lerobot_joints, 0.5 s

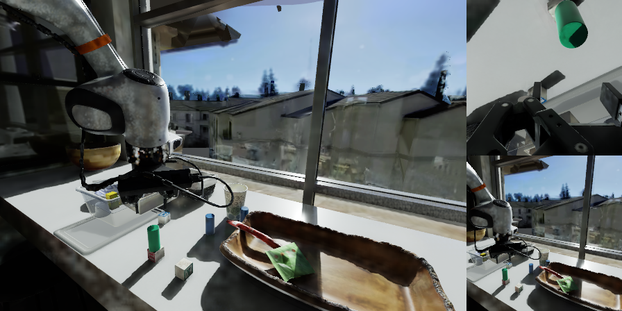R joints -70 -10 73 -156 70 152 -114, 416 30 126, 22 31 -93, -81 58 0, 67. Camera 89 -414 389, 84 49 -22, 51 -86 2
{"j1.pos": -69.8, "j2.pos": -10.0, "j3.pos": 73.5, "j4.pos": -156.3, "j5.pos": 69.6, "j6.pos": 152.3, "j7.pos": -113.9, "grip.pos": 75}

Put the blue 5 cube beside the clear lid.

{"j1.pos": -52.0, "j2.pos": -0.4, "j3.pos": 58.0, "j4.pos": -148.1, "j5.pos": 48.7, "j6.pos": 152.3, "j7.pos": -105.6, "grip.pos": 75}
